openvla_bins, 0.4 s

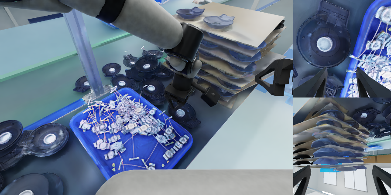R 301 -43 329, -5 -11 99, -100 0 -5, 89. L 105 23 501, -1 69 72, -57 59 -57, 42. Base. Camera 466, 0 -70 -72

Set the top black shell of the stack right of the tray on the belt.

128 128 128 128 128 128 252 128 128 128 128 128 128 123 139 117 128
